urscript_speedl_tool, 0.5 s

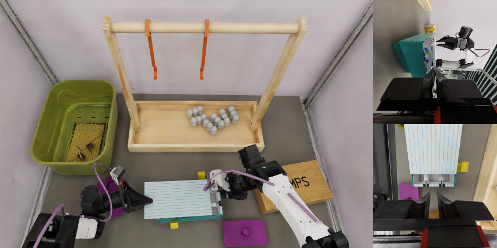R 145 924 256, -61 79 -5, -8 0 100, 20. L -122 924 234, 93 9 35, 9 -100 2, 4. Camera 1050, 1 86 50, 100 -1 0

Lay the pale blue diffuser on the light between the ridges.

speedl(in_tool([0.000, 0.000, 0.000, 0.00, 0.00, 0.00]), a=5) # right
rq_move(198) # right
speedl(in_tool([0.001, -0.007, -0.001, 0.00, 0.00, 0.00]), a=5) # left
rq_move(253) # left
